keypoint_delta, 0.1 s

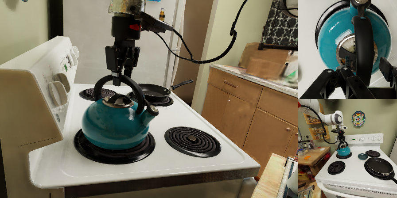R -56 143 542, 2 100 -2, -40 -1 -92, 52. Camera 370, 4 33 94, 99 -13 0

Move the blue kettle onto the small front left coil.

R500505500479499471512501545
